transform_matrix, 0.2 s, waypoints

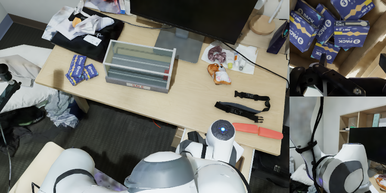R 384 -387 64, 8 -14 -99, 87 50 0, 88. Camera 49 -212 1122, 39 17 -90, 40 -92 0
matrix: -0.492 0.866 0.084 0.384 0.855 0.499 -0.143 -0.387 -0.166 0.002 -0.986 0.064; gripper: 0.088

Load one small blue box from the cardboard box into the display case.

matrix: -0.491 0.866 0.092 0.387 0.855 0.499 -0.139 -0.385 -0.167 0.011 -0.986 0.030
